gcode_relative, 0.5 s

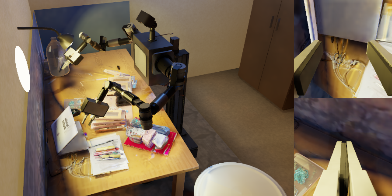R 672 -340 272, 79 23 -57, 35 -93 10, 0. L 636 285 182, 55 1 -83, -83 -3 -55, 40. Base. Head 9 52. Camera 800 1686 1300, -31 -76 -56, -92 38 0

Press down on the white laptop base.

T2 G91 G1 X22.8 Y9.1 Z-24.3 A0.6 B-4.5 C3.2 S39.9
